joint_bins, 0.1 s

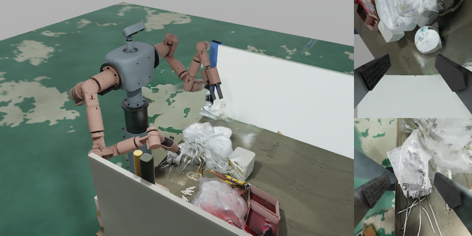R joints -57 66 59 -98 67 92 -50, 388 -131 79, -1 57 -82, 100 2 0, 82. L joints 23 109 76 106 21 -138 -47, 487 218 311, 50 -17 -85, -73 44 -52, 82. Camera 1207 -1304 1294, -46 69 -56, 83 56 0

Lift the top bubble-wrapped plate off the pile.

126 129 127 131 126 125 125 254 128 128 128 129 128 127 128 255
